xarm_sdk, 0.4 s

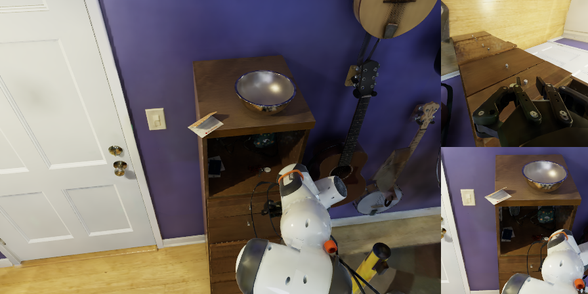R 496 -116 217, 28 52 -81, 2 84 54, 36. Camera -172 119 1278, 70 -5 -71, -7 -100 0
arm.set_servo_cartesian([495.8, -116.2, 216.7, 146.3, 13.1, 170.3])
arm.set_gripper_position(349)

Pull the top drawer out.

arm.set_servo_cartesian([516.9, -118.7, 205.9, 143.8, 17.2, 169.7])
arm.set_gripper_position(354)
